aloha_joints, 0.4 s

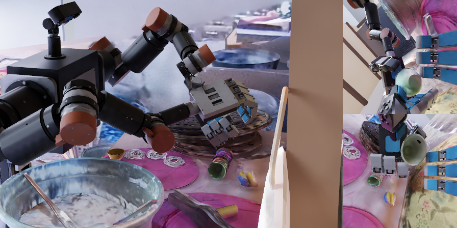R joints -149 -91 -55 74 -29 -47 26, 560 19 273, -11 64 -76, -99 -12 4, 65, tips -100 -56 141, -118 -138 144, -89 -152 141, -61 -168 138. L joints -46 94 -148 77 -107 -30 1, 561 33 258, -5 -87 50, 16 -50 -85, 35, tips -100 61 138, -101 118 137, -67 122 128, -40 134 121. Camera 894 -1679 825, -27 91 -32, 96 28 0
[-0.796, 1.637, -2.583, 1.351, -1.872, -0.521, 0.015, 0.24, -0.100, 0.061, 0.138, -0.101, 0.118, 0.137, -0.067, 0.122, 0.128, -0.040, 0.134, 0.121, -2.603, -1.591, -0.963, 1.293, -0.505, -0.822, 0.456, 0.46, -0.100, -0.056, 0.141, -0.118, -0.138, 0.144, -0.089, -0.152, 0.141, -0.061, -0.168, 0.138]

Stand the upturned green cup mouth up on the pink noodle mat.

[-0.799, 1.641, -2.573, 1.352, -1.880, -0.512, 0.014, 0.24, -0.100, 0.062, 0.138, -0.101, 0.119, 0.137, -0.067, 0.122, 0.128, -0.040, 0.134, 0.122, -2.614, -1.613, -0.970, 1.253, -0.504, -0.805, 0.466, 0.36, -0.100, -0.059, 0.140, -0.107, -0.123, 0.141, -0.081, -0.139, 0.137, -0.053, -0.153, 0.133]
